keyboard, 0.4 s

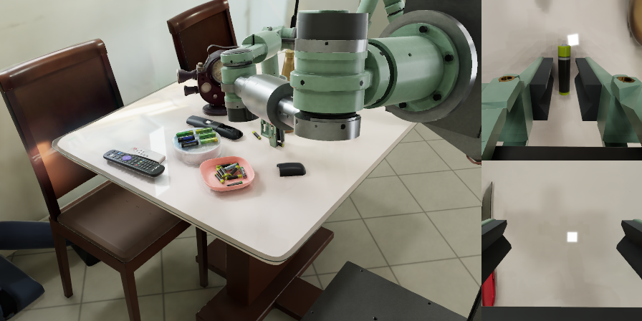R 319 660 1484, -22 96 15, 59 1 80, 75. L 111 757 1249, 13 98 13, 70 -18 69, 18. Camera 777, 0 55 83, 100 0 0

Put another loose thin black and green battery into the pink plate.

L> x14
